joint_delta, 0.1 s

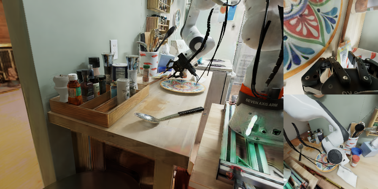R joints -29 27 -22 -125 95 133 -48, 463 -395 36, 71 12 -69, 68 11 72, 44. Camera 109 649 293, 43 -83 -35, -88 -47 3

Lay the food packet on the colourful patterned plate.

R501518503519500504506499
